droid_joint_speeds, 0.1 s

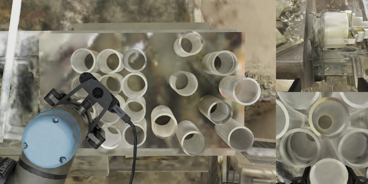R joints -111 -122 -77 -71 91 24, 598 -655 149, 0 -1 -100, -71 -70 0, 56. L joints -45 -54 -109 -86 72 41, 375 343 441, 48 -1 -88, -1 -100 0, 88. Camera 699 -793 1008, -7 2 -100, -1 -100 -2

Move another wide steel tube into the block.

[0.01, 0.17, 0.23, -0.40, 0.00, 0.02, 0.25, 0.00, 0.00, 0.00, 0.00, 0.00, 0.00, 0.00]
